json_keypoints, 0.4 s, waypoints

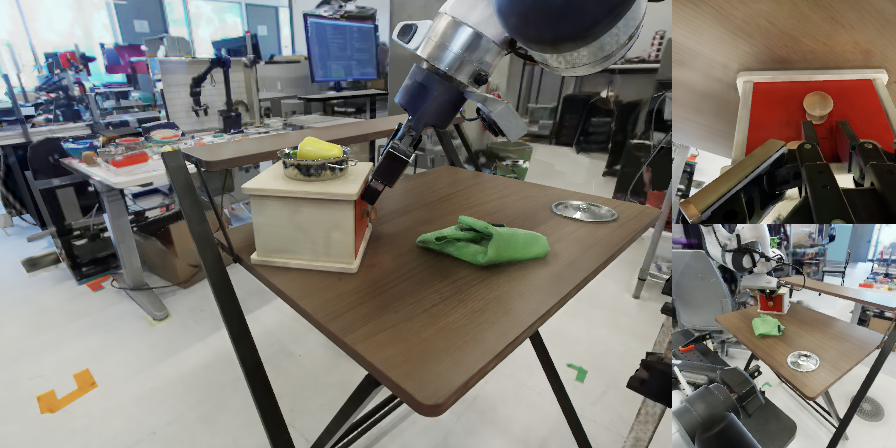R 679 207 88, 41 28 -87, -57 82 0, 21. Camera 352 568 248, 69 -61 -39, -67 -74 -4
{"arm": {"points": [629.8, 173.3, 191.7, 690.6, 190.6, 87.8, 667.5, 224.2, 87.8]}}

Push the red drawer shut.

{"arm": {"points": [630.1, 172.0, 192.9, 690.5, 190.0, 88.8, 667.8, 222.9, 89.0]}}
